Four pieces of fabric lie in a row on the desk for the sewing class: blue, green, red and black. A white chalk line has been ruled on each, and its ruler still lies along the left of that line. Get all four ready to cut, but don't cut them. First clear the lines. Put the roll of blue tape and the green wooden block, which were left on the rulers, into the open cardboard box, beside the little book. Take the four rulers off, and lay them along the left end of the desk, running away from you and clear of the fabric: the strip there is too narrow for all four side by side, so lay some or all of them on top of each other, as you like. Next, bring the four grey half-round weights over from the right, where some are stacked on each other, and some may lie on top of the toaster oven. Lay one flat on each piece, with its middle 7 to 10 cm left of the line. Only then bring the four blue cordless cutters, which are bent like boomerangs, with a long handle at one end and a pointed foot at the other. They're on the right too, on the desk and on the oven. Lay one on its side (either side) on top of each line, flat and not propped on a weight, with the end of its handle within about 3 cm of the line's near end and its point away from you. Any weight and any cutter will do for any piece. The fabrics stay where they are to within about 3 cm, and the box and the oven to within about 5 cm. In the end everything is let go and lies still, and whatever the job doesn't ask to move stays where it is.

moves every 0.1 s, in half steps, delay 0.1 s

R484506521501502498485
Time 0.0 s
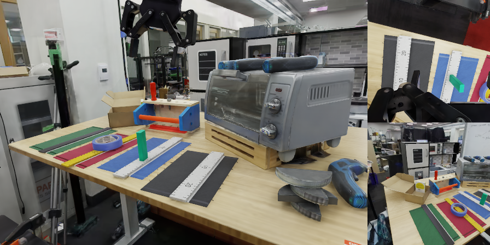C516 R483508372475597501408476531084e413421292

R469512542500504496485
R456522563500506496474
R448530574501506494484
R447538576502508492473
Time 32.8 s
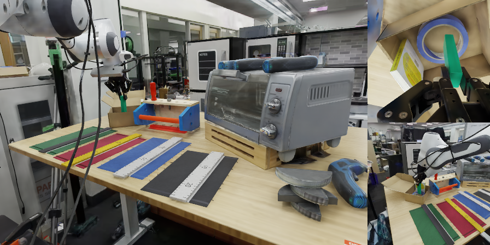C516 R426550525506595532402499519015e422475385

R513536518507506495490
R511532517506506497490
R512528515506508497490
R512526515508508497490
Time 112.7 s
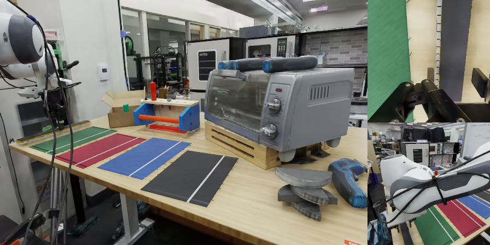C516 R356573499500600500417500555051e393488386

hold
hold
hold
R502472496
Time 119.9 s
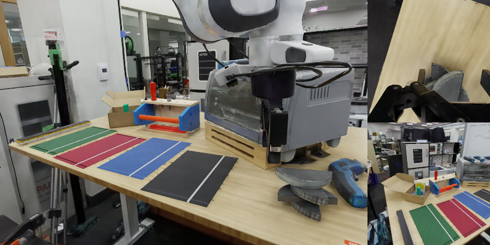C516 R541554358501600499519500598072e443428330

R558506481
R544506480
R539506482500500500500
R532508485
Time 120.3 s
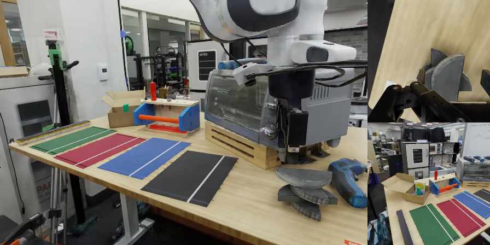C516 R549555357501600499521501598072e448431333

R530506486
R526506484501500503500
R524506483
R524506485
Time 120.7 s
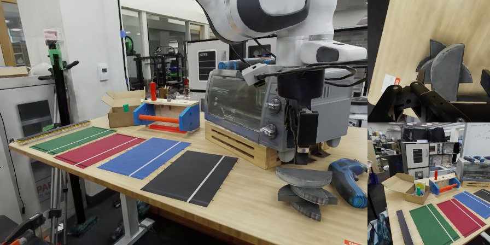C516 R553555357501600498523501597072e450433336

R523506487
R521506486
R515506488
R509504487
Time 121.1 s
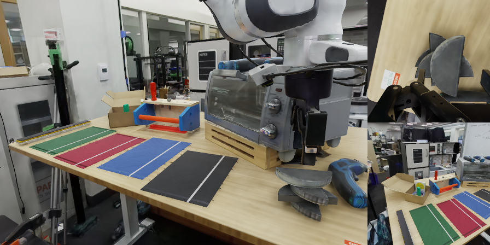C516 R556555357501600498523502597072e452434337

R504504488
R501504489
R499502488
R499502488
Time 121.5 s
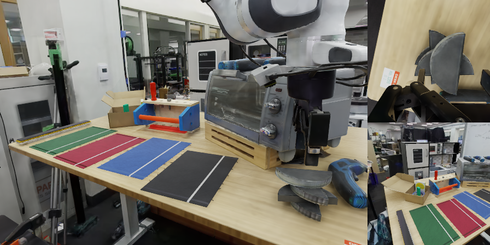C516 R557556357501600498523502597072e453435337

R499502488
R499502493
hold
R496500503
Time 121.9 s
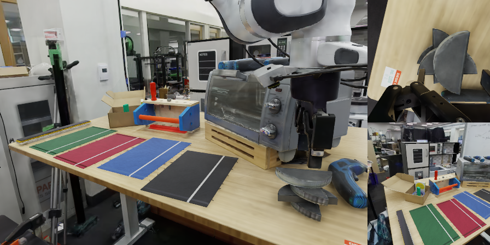C516 R557556355500600499522501598072e453435337

R496500503
hold
hold
hold
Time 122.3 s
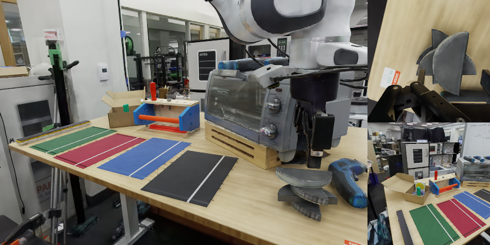C516 R557556355500600499521501598072e453435337

hold
R499516497501504498500
R500528496501506498500
R501538494501508498500
R506540492499506497500
R510538494
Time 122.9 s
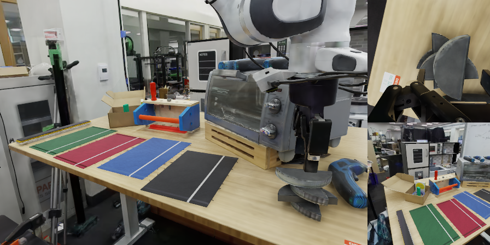C516 R556558355498600500524500597072e454436337

R511534497
R512530499
R512528499
R513524498
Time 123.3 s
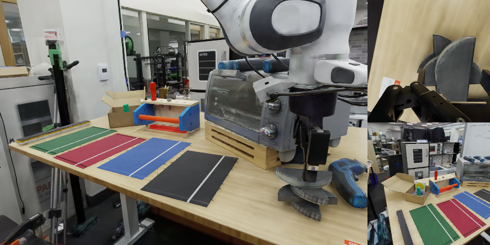C516 R556563355498600500525501597072e456437339

R511522497
R511520497
R511516497
R510512498
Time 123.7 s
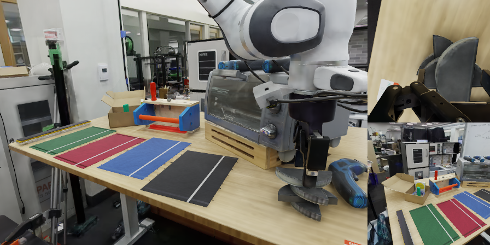C516 R556565355498600499525501597072e457438340

R510508498
R510506498
R510506498
R510506498
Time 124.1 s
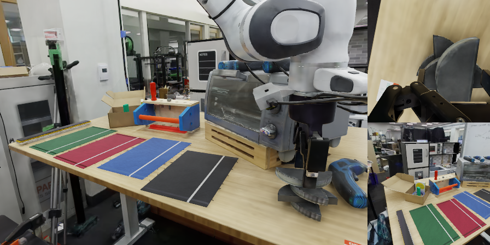C516 R556565355498600499525501597072e457438340

R507506499
R504506497
R501504498
hold
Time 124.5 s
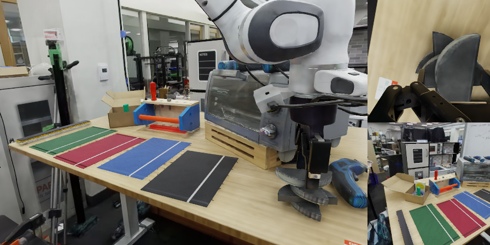C516 R557566354500600499525501597072e457439340

hold
hold
hold
R500498500500500500460
R500498500500500500460
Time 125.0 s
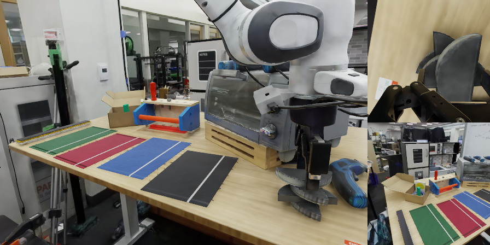C516 R557567354500600499525500597070e457439340

R500498500500500500460
R499498502500500500460
R500498500500500500460
R500498500500500500460
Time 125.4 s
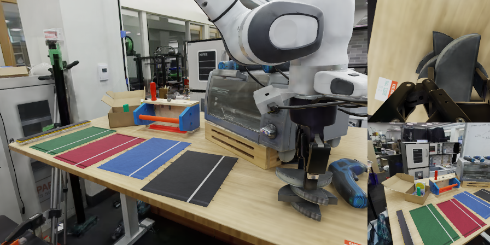C516 R557566354500600499525500597049e457439340

R500498500500500500460
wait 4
R500480500
R500462500
R492436503500490500490
R483408502500482500490
R455406508501474503490
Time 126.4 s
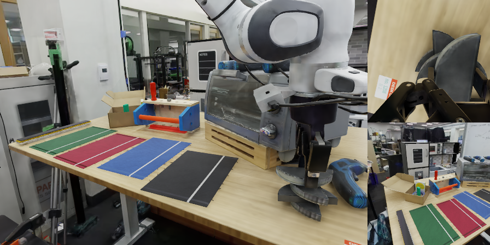C516 R558564355501600499523500597049e456438339

R428414512501470503490
R404442515501466503490
R390466517500464504490
R386482524498460504490
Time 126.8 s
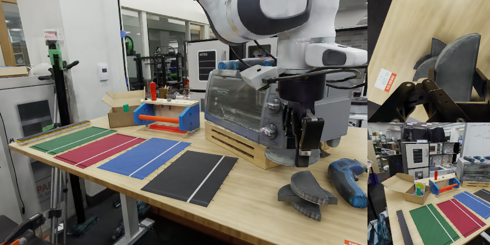C516 R551556357501600500508500600049e450432334

R394488530500458500490
R407490544501456498490
R415490555502456496490
R425488562502454496490
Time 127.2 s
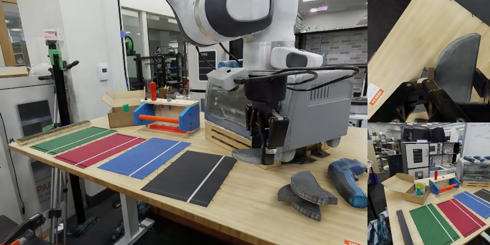C516 R536557363498600499487501599049e443427330

R432490568502454496490
R438490571502454496490
R444492572502452496490
R447494571502452496490
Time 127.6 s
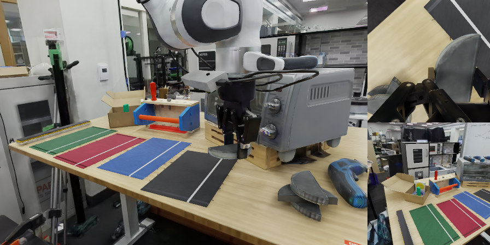C516 R525558374498600499464500593049e439426329

R449494572502452496490
R450494573502454496490
R452494574500454496490
R454496575500456496490
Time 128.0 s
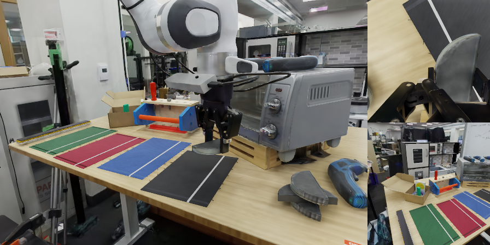C516 R516559385498600500443499582049e437426331

R456498576500456496490
R457502577500458496490
R462508577500458496490
R467522575500462496490
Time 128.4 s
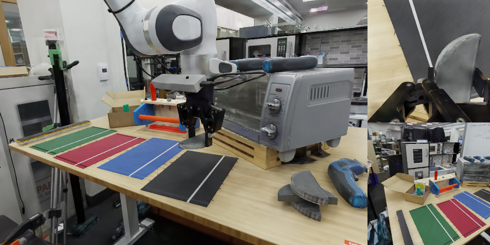C516 R506560397498600500426498567049e435426333

R473532574499464497490
R486526556499476497490
R496534546499480497490
R506538537499484497490
